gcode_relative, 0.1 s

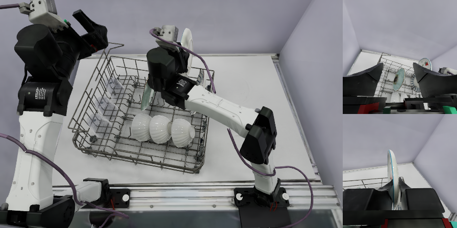R 424 -8 351, 90 -44 -2, -42 -86 31, 12. L 373 272 476, 100 -6 -2, -5 -92 39, 88. Camera -111 44 856, 50 0 -87, -1 -100 0

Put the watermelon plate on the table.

T1 G91 G1 X3.5 Y-6.1 Z2.7 A0.8 B-1.0 C-0.5 S0.0
